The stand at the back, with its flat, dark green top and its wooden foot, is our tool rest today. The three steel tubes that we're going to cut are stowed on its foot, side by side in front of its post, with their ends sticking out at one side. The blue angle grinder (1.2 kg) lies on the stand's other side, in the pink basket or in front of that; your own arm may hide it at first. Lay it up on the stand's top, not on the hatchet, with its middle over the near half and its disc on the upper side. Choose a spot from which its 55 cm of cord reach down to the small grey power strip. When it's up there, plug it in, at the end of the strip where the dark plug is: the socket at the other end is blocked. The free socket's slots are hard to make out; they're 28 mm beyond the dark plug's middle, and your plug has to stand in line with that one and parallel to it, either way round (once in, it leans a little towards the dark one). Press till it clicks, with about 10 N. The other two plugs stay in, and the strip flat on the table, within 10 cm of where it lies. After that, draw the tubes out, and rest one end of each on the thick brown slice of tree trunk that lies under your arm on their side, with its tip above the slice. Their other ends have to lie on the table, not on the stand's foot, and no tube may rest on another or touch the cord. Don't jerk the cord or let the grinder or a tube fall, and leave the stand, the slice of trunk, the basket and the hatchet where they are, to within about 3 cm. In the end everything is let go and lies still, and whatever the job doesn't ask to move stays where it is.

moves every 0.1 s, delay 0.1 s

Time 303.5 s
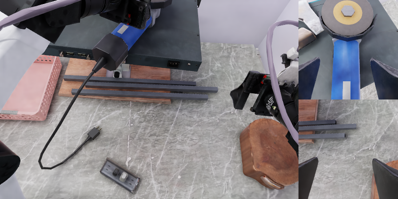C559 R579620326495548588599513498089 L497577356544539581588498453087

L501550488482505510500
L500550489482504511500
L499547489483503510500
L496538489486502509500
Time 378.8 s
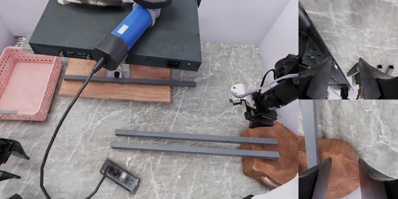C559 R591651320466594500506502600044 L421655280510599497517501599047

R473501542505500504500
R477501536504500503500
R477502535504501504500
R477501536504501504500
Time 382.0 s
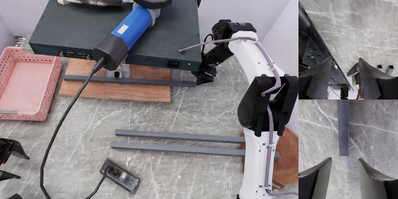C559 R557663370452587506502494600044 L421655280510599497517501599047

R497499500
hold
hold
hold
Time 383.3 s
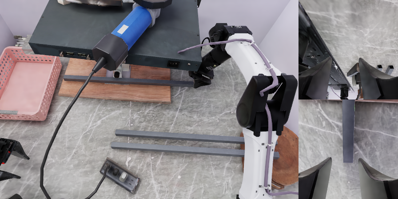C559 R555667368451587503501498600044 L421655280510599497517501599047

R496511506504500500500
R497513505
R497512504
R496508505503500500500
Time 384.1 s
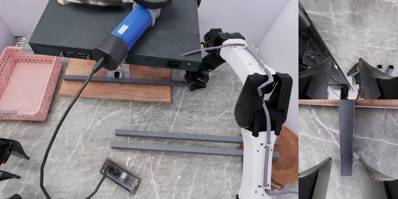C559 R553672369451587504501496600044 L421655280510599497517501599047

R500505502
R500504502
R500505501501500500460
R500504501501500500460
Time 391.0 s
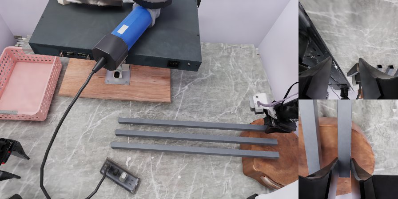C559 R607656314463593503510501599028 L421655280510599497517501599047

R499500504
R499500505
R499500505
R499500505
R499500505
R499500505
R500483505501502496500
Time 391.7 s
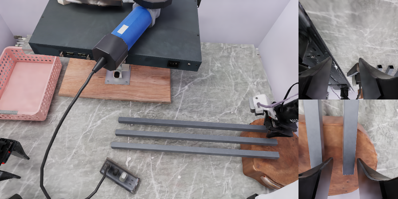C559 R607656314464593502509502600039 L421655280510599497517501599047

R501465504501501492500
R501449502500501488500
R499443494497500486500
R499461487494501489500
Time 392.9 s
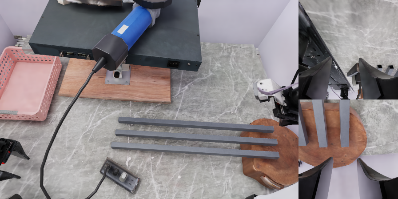C559 R608637316478597504511499599039 L421655280510599497517501599047

R499502498
hold
hold
hold
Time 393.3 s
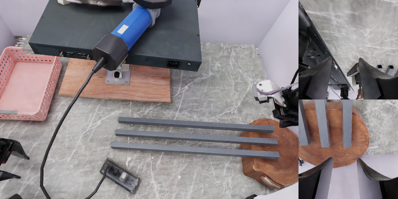C559 R608638315478598502511500599039 L421655280510599497517501599047

hold
hold
hold
hold
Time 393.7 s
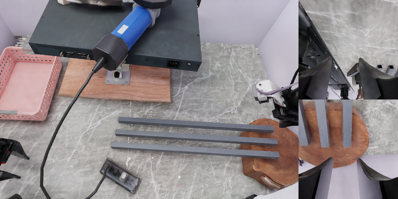C559 R608638315478598502511500599039 L421655280510599497517501599047

hold
hold
hold
hold
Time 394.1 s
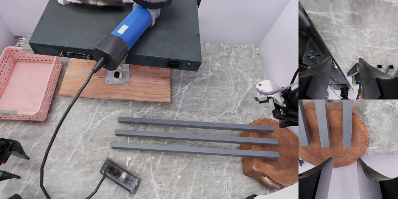C559 R608638315478598502511501599039 L421655280510599497517501599047

hold
hold
hold
hold
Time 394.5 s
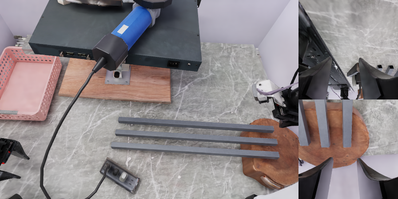C559 R608638315478598502511501599039 L421655280510599497517501599047

done
